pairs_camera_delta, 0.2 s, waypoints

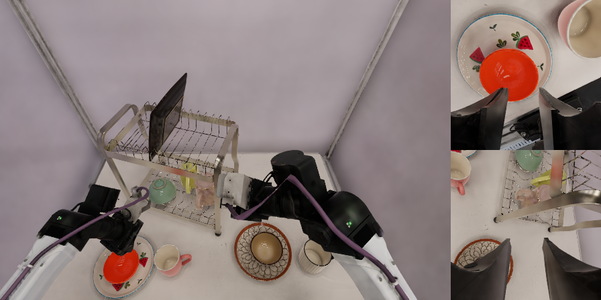R 28 117 541, -75 6 66, 15 -96 25, 33. L -296 280 689, 22 39 90, 85 39 -37, 32. Camera 877, 0 -69 -72

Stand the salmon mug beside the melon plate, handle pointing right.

R: position x=+0 y=+0 z=+0 rotation rx=+0.0 ry=+0.1 rz=+0.0 grip=+1 | L: position x=+1 y=-1 z=-3 rotation rx=+0.5 ry=+0.8 rz=+0.0 grip=+1
